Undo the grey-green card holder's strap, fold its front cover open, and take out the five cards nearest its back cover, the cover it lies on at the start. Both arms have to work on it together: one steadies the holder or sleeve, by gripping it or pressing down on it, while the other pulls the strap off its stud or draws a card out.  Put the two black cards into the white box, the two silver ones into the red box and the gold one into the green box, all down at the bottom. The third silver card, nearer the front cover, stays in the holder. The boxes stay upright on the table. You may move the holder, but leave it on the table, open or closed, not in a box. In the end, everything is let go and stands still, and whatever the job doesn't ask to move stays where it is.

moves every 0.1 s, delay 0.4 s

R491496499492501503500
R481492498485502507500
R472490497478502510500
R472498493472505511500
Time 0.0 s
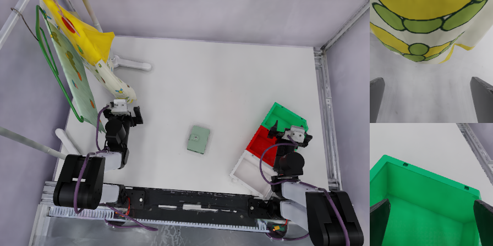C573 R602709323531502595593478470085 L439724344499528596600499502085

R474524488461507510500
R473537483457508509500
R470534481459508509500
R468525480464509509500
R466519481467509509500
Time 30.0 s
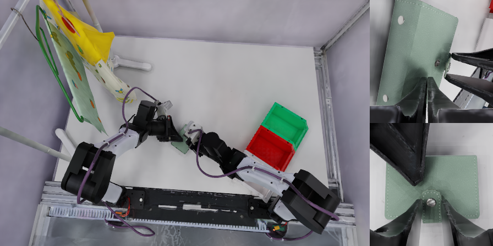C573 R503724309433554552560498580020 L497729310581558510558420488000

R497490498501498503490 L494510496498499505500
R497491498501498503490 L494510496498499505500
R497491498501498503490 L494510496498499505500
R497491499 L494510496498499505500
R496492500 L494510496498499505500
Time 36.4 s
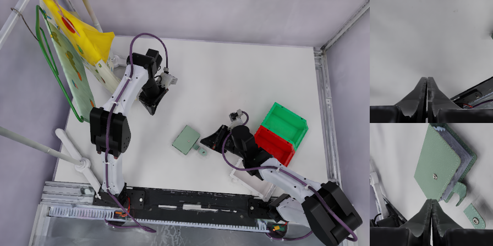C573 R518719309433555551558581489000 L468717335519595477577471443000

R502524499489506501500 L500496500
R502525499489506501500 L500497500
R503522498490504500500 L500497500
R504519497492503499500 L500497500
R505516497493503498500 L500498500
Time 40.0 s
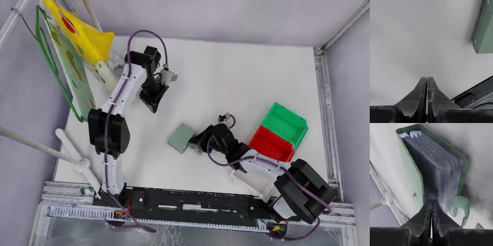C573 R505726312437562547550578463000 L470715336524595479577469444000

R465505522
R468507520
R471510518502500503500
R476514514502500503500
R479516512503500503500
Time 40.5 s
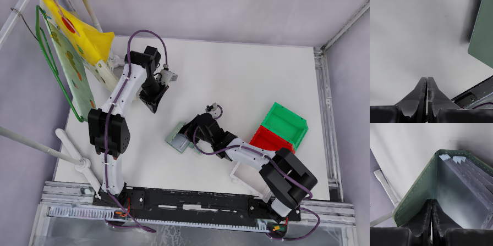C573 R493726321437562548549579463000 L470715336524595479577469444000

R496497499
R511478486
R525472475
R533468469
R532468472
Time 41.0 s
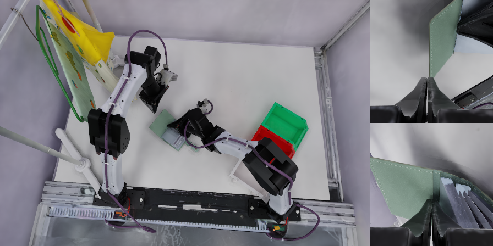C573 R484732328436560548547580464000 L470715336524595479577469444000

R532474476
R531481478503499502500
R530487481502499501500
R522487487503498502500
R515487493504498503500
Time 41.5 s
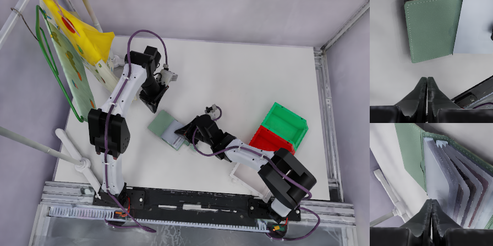C573 R494726319437562547549579462000 L470715336524595479577469444000

R512489496504497504500
R511491497504497504500
R509489499505497504500
R505485500506497505500
R503483501506496506500
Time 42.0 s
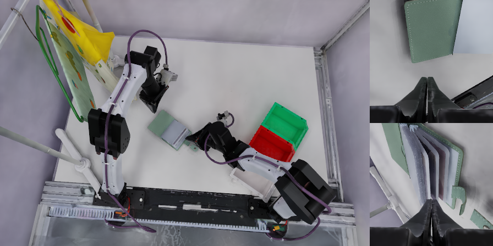C573 R505726313440564548550577460000 L470715336524595479577469444000

R502483501506497506500
R503484501506497505500
R502484500506497505500
R499482501506497505500
R497481502506497505500
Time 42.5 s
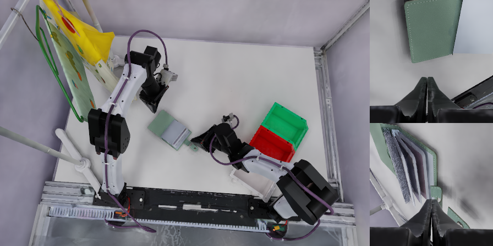C573 R510729312440565547550576459000 L470715336524595479577469444000

R496481502506497505500
R496481501505497505500
R496482501505497505500
R496484502505497504500
R497490501503498503500
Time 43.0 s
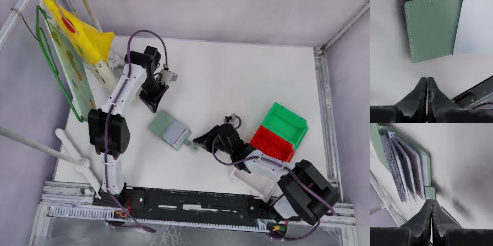C573 R512730311440565547550576459000 L470715336524595479577469444000

R499497500
hold
R501502499
R501502500
hold
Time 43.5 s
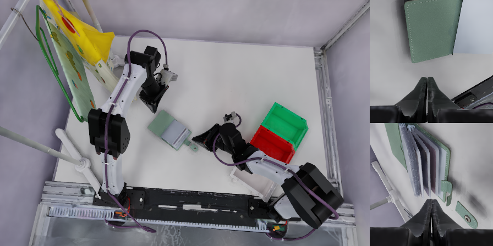C573 R511725312436560548547580464000 L470715336524595479577469444000

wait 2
R495504505500498499500
R490507510500495499500
R486510514500493500500
R484511516500493500500
R485509512500494500500
R486506509501495500500
R487504508501496501500
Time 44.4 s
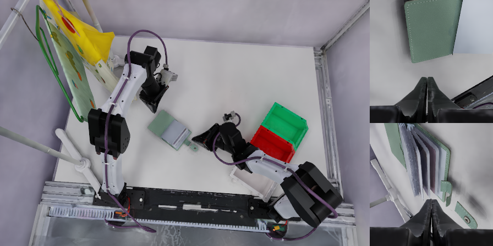C573 R510726313435560547548580465000 L470715336524595479577469444000

R488505508
R488507507
R488507507
R488506507
R490504506
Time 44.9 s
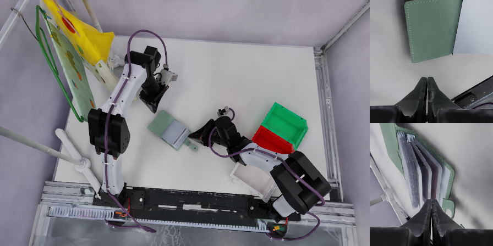C573 R506729316433560543550580467000 L470715336524595479577469444000

R492502505
R494501504
R494501504
R494501504
R494501504
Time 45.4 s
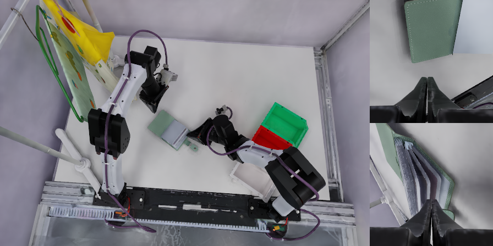C573 R505731318432560543550580468000 L470715336524595479577469444000

R495502503
R497502501
R498502499
R498501499
R498500499
R499500498
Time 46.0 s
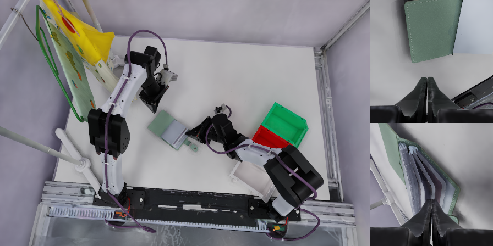C573 R504731319432559543550580468000 L470715336524595479577469444000

R499500498
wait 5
R499501501
R497501502
R495502503
R494502504
R493503504
R493503503
R492500502
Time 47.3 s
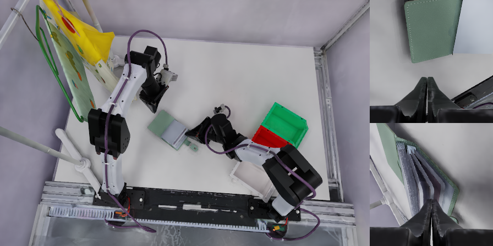C573 R503731319432560543550580468000 L470715336524595479577469444000

R491497500
R488493497
R486491496
R484488496499503499500
R482485497499503499500
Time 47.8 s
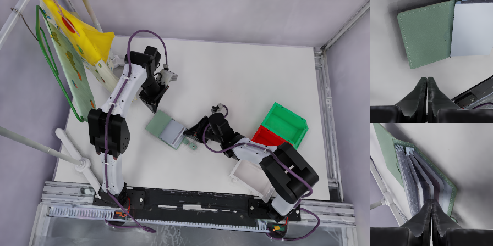C573 R501732320431559542550581469000 L470715336524595479577469444000

R481482504499504499500
R481479510499504499500
R480480517500505499500
R480486519500504499500
R481498518499504498500
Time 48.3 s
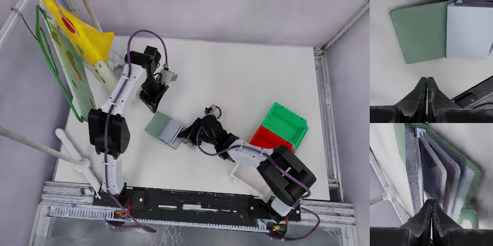C573 R493729317430559540551581470000 L470715336524595479577469444000

R482510516497504497500
R484519515496504496500
R484522515497504496500
R502510504497504496514
R521498493498504497507
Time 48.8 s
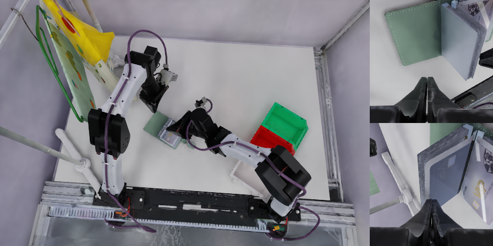C573 R484720322428556542549583473000 L470715336524595479577469444000

R527491489498504497506
R530493488499504498508 L493513497500497500500
R527494492501503500513 L486527495500494500500
R528503492501503500510 L482536493500492500500
R522503496501503500500 L484524498503493499500
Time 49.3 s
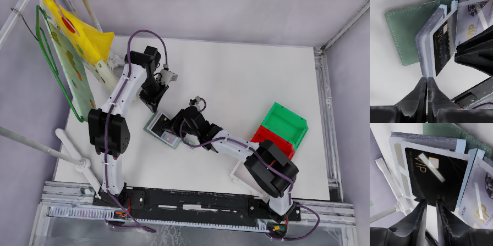C573 R479726324430558541550581470010 L470715336524595479577469444000

R510500505502503501500 L491515506507494498500
R500494511503503502500 L498510509509496497500
R497495513503502502500 L500511505508497498500
R497498512502502501500 L499509503506497498500
R499500511502502501500 L499506504506497498500
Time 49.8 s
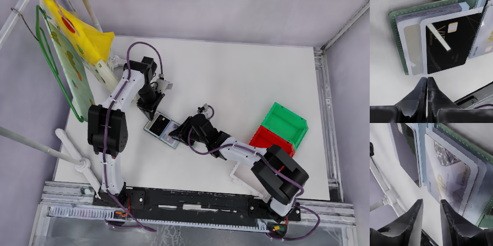C573 R487729317432563539553578467018 L465727332523594473580466451000

R501502508 L500504505506497498500
R503501507 L500504504505498498500
R504501506 L499502503504498498500
R504501506 L499504502504498499500
R504501506 L499507502504498499500
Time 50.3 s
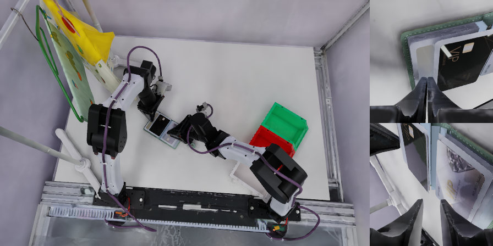C573 R486728319431560540551580469018 L465732332524594477581467451000

R504502505 L499510502503498499500
R503502505 L499510502503498499500
R503502504 L499510501
R502502503 L499510501
R501501502 L499510501
